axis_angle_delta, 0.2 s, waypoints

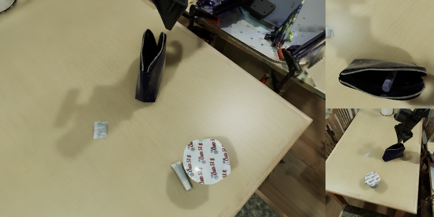R 395 44 205, 36 -21 -91, -73 -67 -14, 39. Camera 656 320 542, -28 -34 -90, -75 66 -2

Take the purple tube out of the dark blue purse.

position: -0.2 0.6 -1.4; rotation: 0.25 0.68 -0.69 6.8; gripper: 3.9
